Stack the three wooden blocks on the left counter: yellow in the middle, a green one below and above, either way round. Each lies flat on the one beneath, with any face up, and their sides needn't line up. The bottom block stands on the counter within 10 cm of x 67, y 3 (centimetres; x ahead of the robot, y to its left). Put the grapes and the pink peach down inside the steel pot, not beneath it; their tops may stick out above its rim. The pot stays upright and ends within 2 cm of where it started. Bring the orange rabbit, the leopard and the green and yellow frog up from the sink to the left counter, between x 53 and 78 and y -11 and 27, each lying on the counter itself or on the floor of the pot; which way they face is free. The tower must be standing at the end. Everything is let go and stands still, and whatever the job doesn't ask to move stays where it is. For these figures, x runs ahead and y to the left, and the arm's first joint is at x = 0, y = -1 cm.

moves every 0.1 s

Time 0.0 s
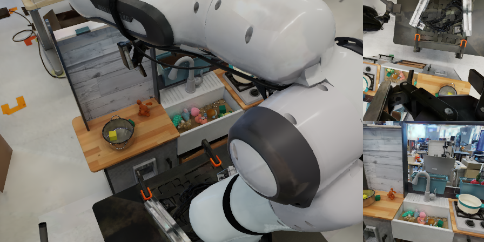C552 R488638399528596493422519441085e539571308

R497506518501501502500
R495511535502502504500
R493523558503504506500
R493532573503506508500
R492538583503506509500
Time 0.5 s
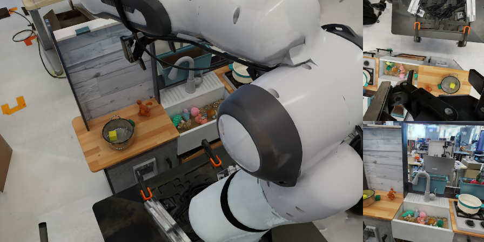C552 R486643410523597496419516444085e537571313

R491540586502506509500
R489540586502506510500
R488539586502506511500
R487538585502505512500
R487538585502505512500
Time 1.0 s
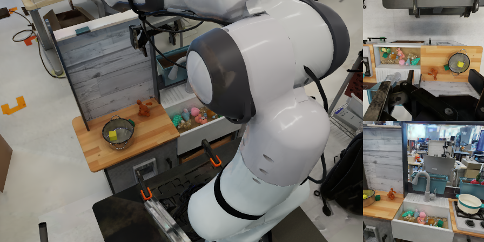C552 R484660439511599498412509453085e529571334

R488533580502504511500
R488528574502504510500
R490520547501502507500
R491512521501500505500
R492504507500499503500
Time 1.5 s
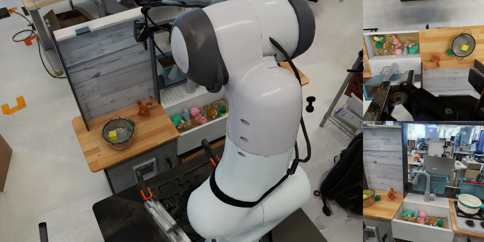C552 R482672460502600499409502458085e524577352

R494497501501498503500
R494494501501498502500
R494494501501498502500
R495494501501498502500
R495494501501498502500
R496495501
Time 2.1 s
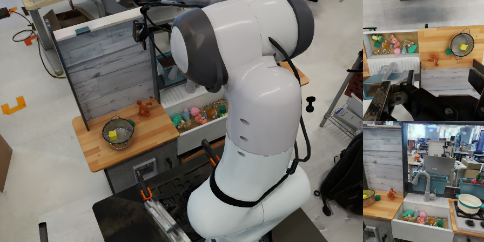C552 R481673460501600499409501458085e523577352

R498496501
R499497500
hold
hold
hold
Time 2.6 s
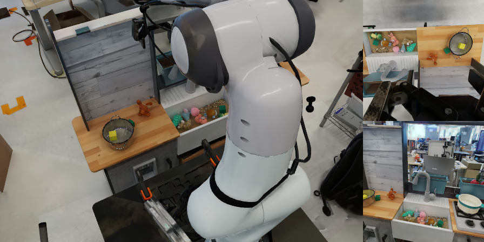C552 R480671460500600500410500457085e524577352

hold
hold
R493522497500499501473
R486542495501497501473
R478566495502494502475
R472581496502491503484
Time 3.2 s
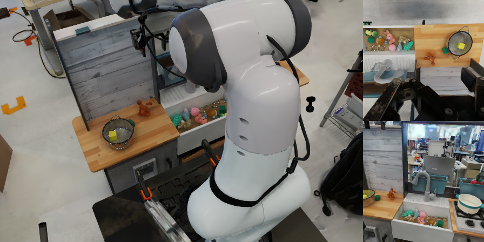C552 R476681460498600502411499453061e522578354

R471588498502489504493
R472589501503487504500
R471585505504486505500
R469581508504484505500
R465576512504484505500
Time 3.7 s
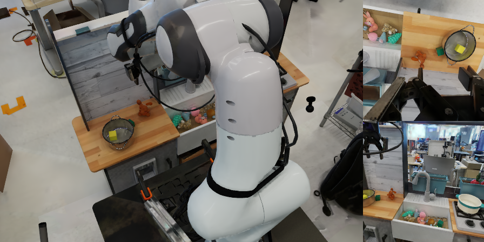C552 R465712460492600506421497439058e516587366

R463574515505484505500
R461576514505484505500
R459581512505484505500
R460586510505485505500
R461589510505486504500
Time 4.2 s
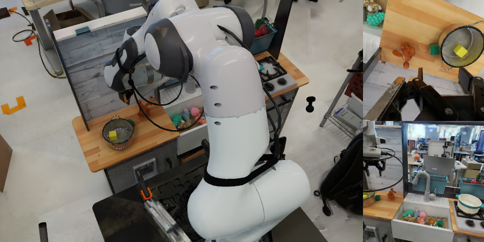C552 R452740461485598510434498424058e509602379

R466583512504489503500
R470575514504491502500
R481553509503494502500
R491534502503496501500
R496517501502497500500
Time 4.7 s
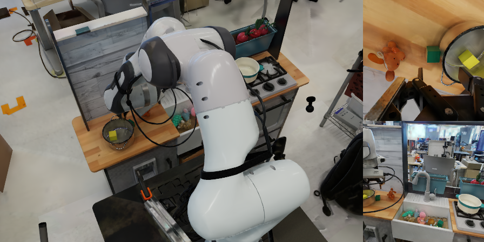C552 R446761462481597512440498420058e504618388

R498506501
R497501502
R498501501
R498502500
R498502500
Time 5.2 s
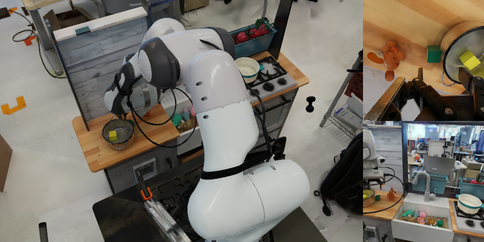C552 R445762462481597513441499419058e504619389

R499502500
R499502500
R499502500
R499502500
R499502500
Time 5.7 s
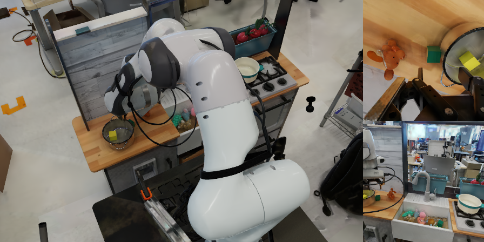C552 R445762462481597513443500418058e504619389

R499502500
hold
hold
hold
hold
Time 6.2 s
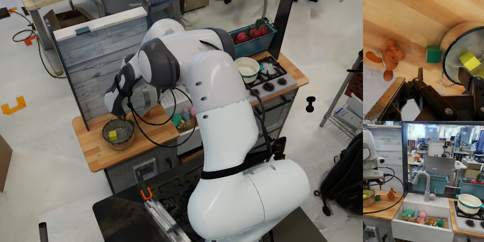C552 R445763462481597513442500418058e504620389

hold
hold
R501498504495511502494
R501496508491522503494
R501496508486534504495
R500497506483541504500
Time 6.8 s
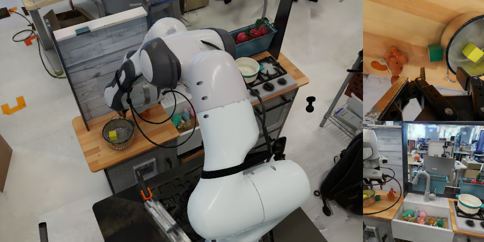C552 R446762464481598511429494430052e504620389

R499498504482545503500
R500499503481547502500
R500500502481548501500
R499500502481548500500
R498499502481548499500
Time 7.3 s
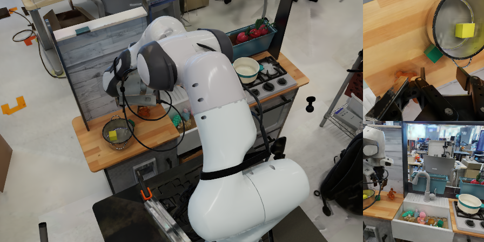C552 R447761466480598500403480485052e503621389

R497499503481548498500
R497499503481548497500
R496499504481548496500
R496502504481548495500
R495504503481548494500
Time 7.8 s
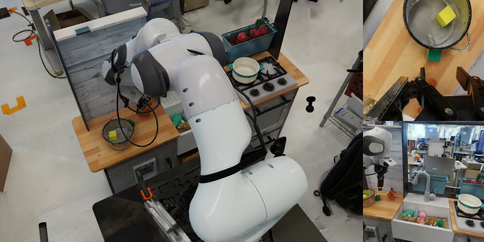C552 R448761467481597488416490554052e499625389

R492506504486534495500
R489508505491521497500
R488518502495511499500
R488527499497505500500
R489533496497503501500
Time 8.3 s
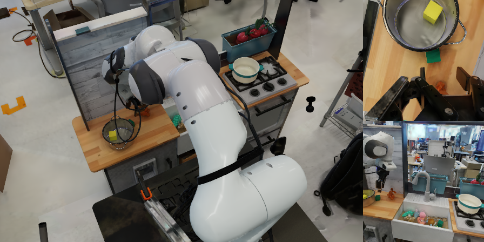C552 R447767468482597484431499572052e496632390

R489534496
R488530497
R487526498
R487520499
R487516499
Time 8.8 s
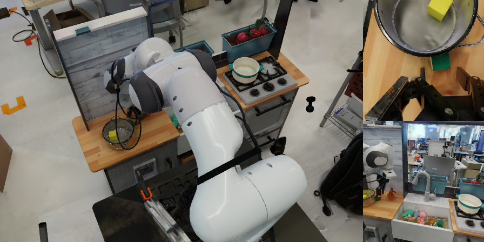C552 R447778466483597482431501573052e495641391

R488511500
R489508500
R490504500
R491501499
R491500498
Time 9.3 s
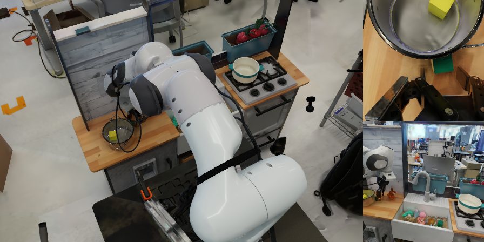C552 R447781466483597482431501573052e495644392

R492499497
R492498497
R493498497
R493498496501501502460
R493498496501501502460
R493498496501501502460
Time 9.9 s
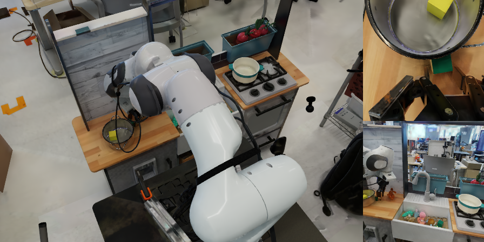C552 R446781466482597483432501573037e495644392

R493498495500501502460
R495498495500500501468
R498498496500499500471
R500498497500498500471
R502498498500498500471
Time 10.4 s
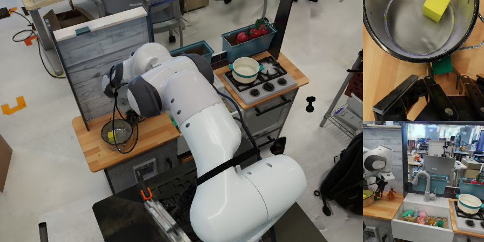C552 R444781465480597483433499574030e494644391

R503498498
R503498499
R503498499
R502498500
R501497501
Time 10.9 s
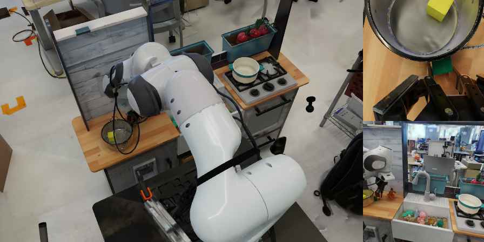C552 R445781465481597482432500573030e494643391

R500496502
R499496501
R499497501
hold
hold
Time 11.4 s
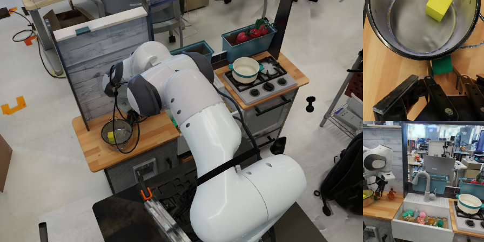C552 R445780465481597483432499573029e494643391

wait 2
R504498499
R507496498500499500490
R509494501500494500490
R510492505500489500490
R512494505500483500490
R516497503499478500490
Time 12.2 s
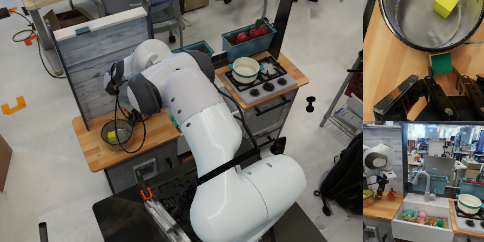C552 R448779465482597482424498565029e494641391

R515501503498476499490
R513504504498476499490
R507507507499483500490
R502510508499490500490
R500512507499495500490
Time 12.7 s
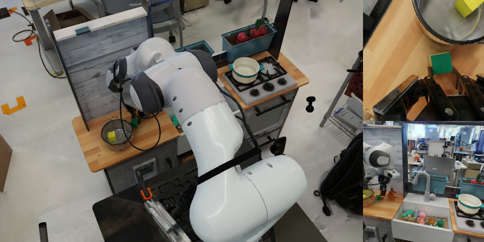C552 R451778466487597478412499548029e496642392

R500512505499497500490
R501510503
R502508502
R502507503499498500515
R502506503499498500515
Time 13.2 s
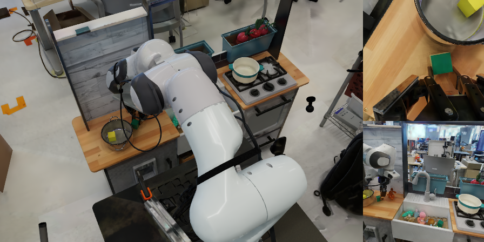C552 R451779465487597478412499547032e496643392

R501506503499498500515
R501506503499499500509
R501506503
R501506503
R500506503
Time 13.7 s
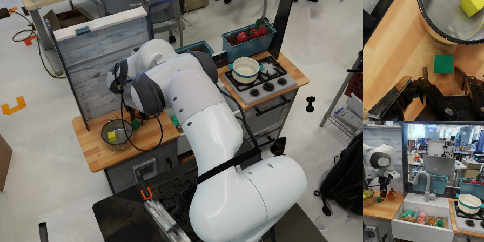C552 R452780465488597477411499545045e496643392

R499504504
R499503503
R498501502
R498500501
hold
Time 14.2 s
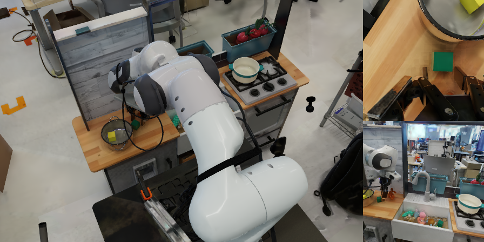C552 R452781466487596477411499545045e498646393

hold
hold
hold
hold
hold
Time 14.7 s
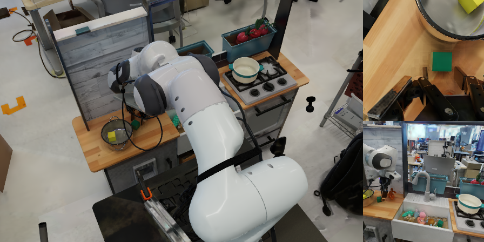C552 R451781466487596477411499546045e497645393

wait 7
R502500499
R503485498
R504470497
R502450495501507498500
R500433493502514496500
R491435483503524495500
R482443473504532494500
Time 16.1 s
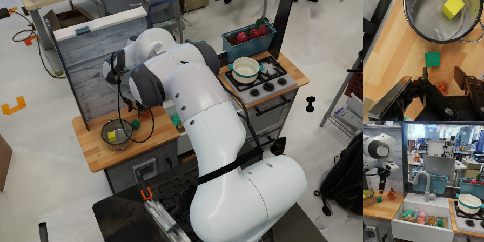C552 R450767467488597480417501555045e496634391

R475464464505538495500
R471481459506542496500
R472500457506543497500
R474511457506543498500
R478516462506537499500
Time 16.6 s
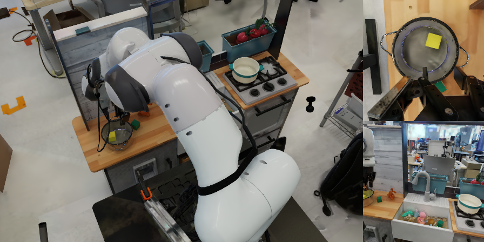C552 R436762452487599492457502590045e485621378

R481516467505532500500
R485504484504521500500
R487492499503513501500
R493489508503507502500
R497490510503504502500
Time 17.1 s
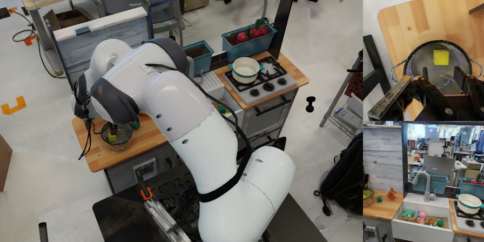C552 R431764445488599497476500597045e479620372

R498493509502503502500
R498495506502503502500
R497496505501502502500
R496496504501502502500
R497496504
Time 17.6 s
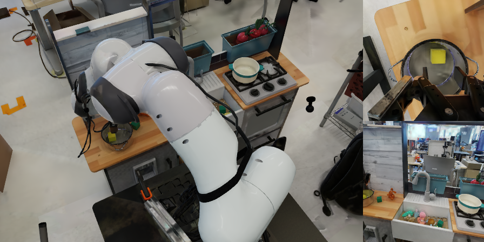C552 R431763446488599498478499598045e479620372

R497497503
R498498502
hold
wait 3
R496512503501499501500
R491523505501499502500
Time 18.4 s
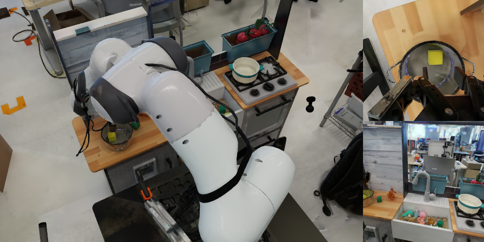C552 R430762447486599499480498598045e479620372

R489536505
R489547504
R490548505
R490544506
R493531506
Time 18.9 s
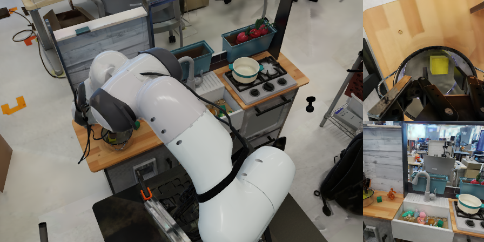C552 R428774447487599500479497598045e477629373

R495520504
R497512501500499503500
R499508498500499503500
R499506497499499503500
R500506497
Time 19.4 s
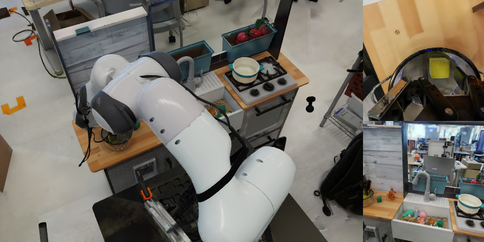C552 R428777447486599501479496598045e476632374

R500506497
R500506497
R500506497499500502460
R500505497499500502460
R501505498499500501460
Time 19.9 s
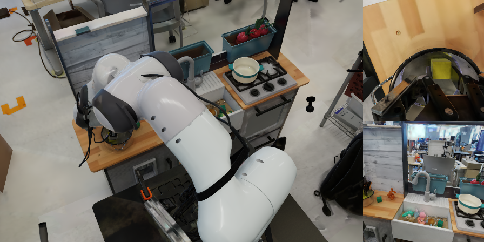C552 R428778447485599500479497598031e477632375

R501504499500500500467
R501503499500500500472
R501503499500500500472
R501503499500500500472
R501503499
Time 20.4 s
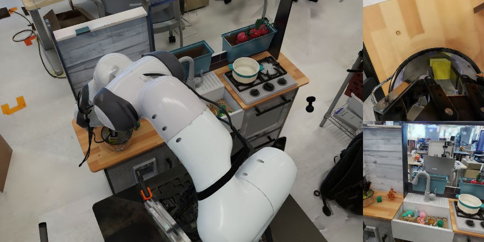C552 R428778447484599500479497598029e478632376

R501503499
R501503499
R501503499
R501502499
R501501499
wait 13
R504489496
R508477492
R518457491499497499490
R526438491499494499490
R535427503498491499490
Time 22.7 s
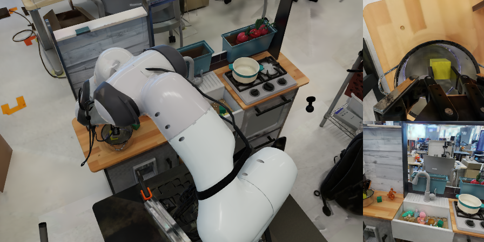C552 R431772447484599501476495597029e480626375

R544424513497489498490
R553443525495487498490
R558463533495487497490
R548481538495489497490
R535492540496491497490
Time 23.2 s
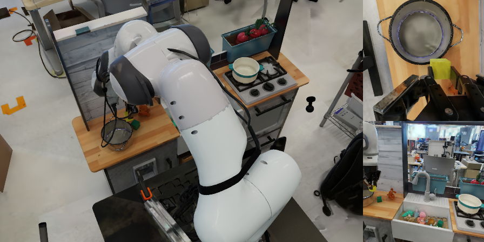C552 R448756459484599497463497593029e490615378

R516496526497493497490
R503499512498495497490
R497500502498497497490
R496499499498498497490
R497496500498498497490
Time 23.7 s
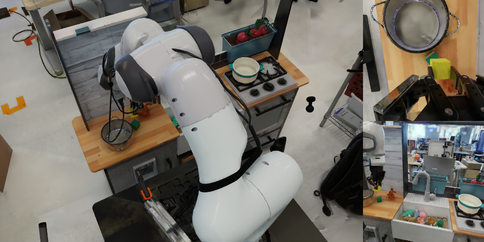C552 R451757463484599495460498592029e492617381

R499495502498498498490
R499494502498499498490
R500495502
R502496502
R503498501
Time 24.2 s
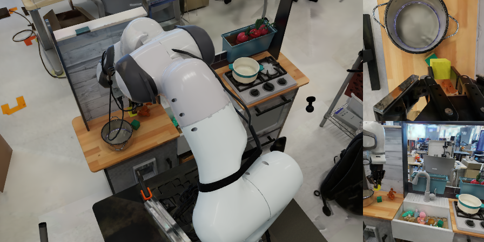C552 R450756463485599494458500591029e492617381

R502500500
hold
hold
hold
hold
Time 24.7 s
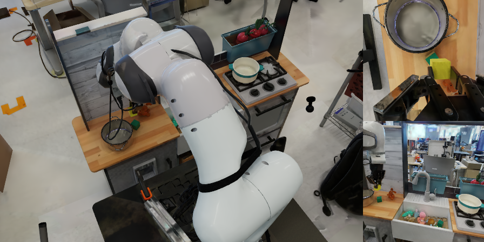C552 R450756463486599493459500591029e492618381

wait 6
R499513504502500500490
R497526508503500501490
R496536508503500501490
R495542508504500502490
R494537508503500503490
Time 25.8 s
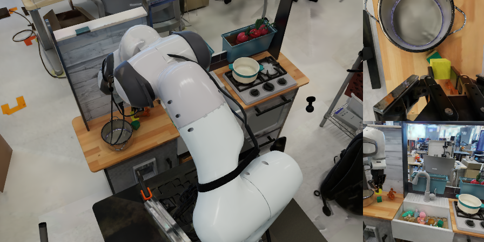C552 R451763463488599494459500591029e490622383

R492530508503500503490
R494518505502500504490
R497510500502500504490
R497503500502500505490
R496500500501500505490
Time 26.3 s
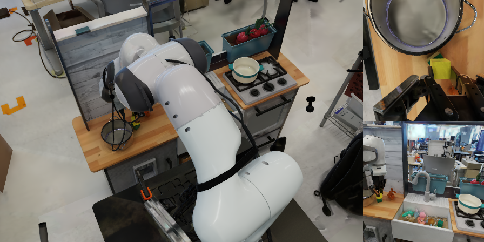C552 R451771463489599495459500591029e489628384

R497499500501500504490
R497499500501500504490
R497499500501500504490
R497499500501500504490
R498499499501500504490
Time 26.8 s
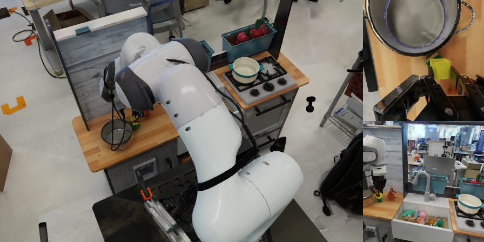C552 R451771464487599496459498591029e490628385

hold
R500499498
R500499497
R500498497
R500498497
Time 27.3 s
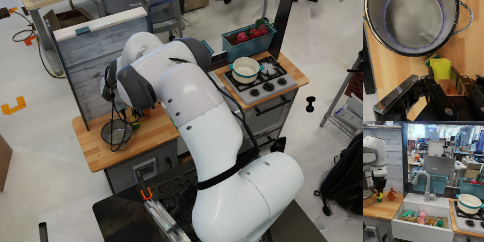C552 R450771464485599497459497591029e491628385

R500499497
R500499498
hold
hold
hold
hold
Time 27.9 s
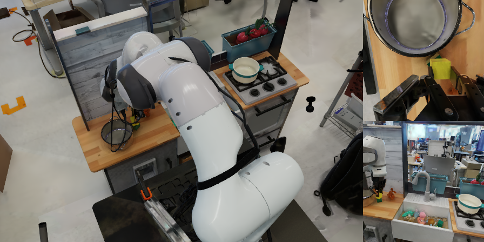C552 R451771463485599496459497591029e491628385

R500499501500500500516
R500499501500500500516
R500499501500500500516
R500500501500499499510
hold
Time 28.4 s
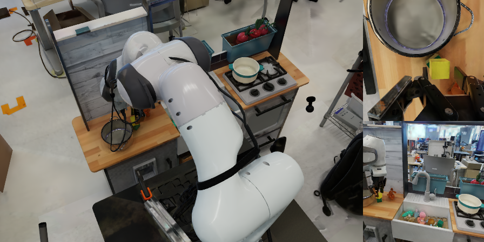C552 R450771463485599496459497591045e491628385

hold
hold
hold
hold
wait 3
R505486497
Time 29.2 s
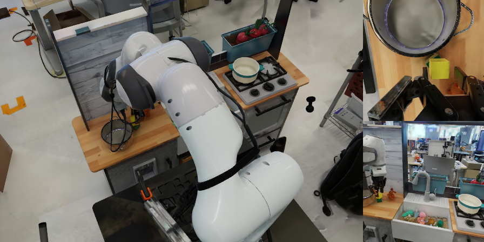C552 R450771464485599497458497591045e491627385

R509471495500499500500
R524459499501491499500
R538450501502484499500
R554458509502477498525
R563470515502474498525
